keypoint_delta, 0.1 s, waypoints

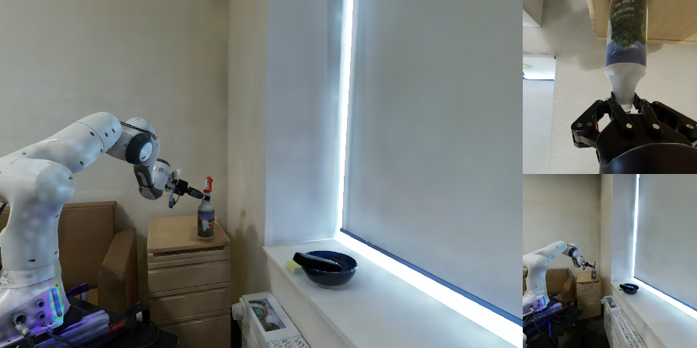R -271 326 1532, 86 41 31, -34 0 94, 43. Camera 538, 0 13 99, 100 -1 0

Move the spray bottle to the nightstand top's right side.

R502512503485498543511498468
